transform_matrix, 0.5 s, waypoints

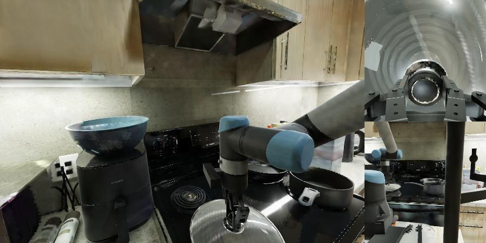R 477 92 68, 1 0 -100, 85 -53 1, 37. Camera 256 411 417, 81 -57 -14, -58 -81 -6
matrix: 0.530 0.848 0.012 0.477 0.848 -0.530 0.003 0.092 0.009 0.009 -1.000 0.068; gripper: 0.037

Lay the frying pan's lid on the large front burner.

matrix: 0.529 0.849 0.005 0.476 0.849 -0.529 0.004 0.093 0.006 0.002 -1.000 0.056; gripper: 0.000
